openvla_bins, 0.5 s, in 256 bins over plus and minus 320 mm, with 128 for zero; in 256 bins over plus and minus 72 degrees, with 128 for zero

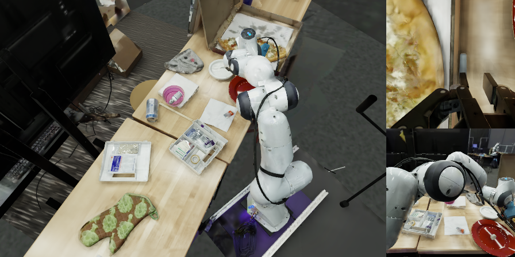R 313 -383 1486, 17 18 97, -42 90 -10, 26. Camera 1169, 0 -46 -89

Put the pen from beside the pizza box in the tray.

128 128 128 128 128 129 75
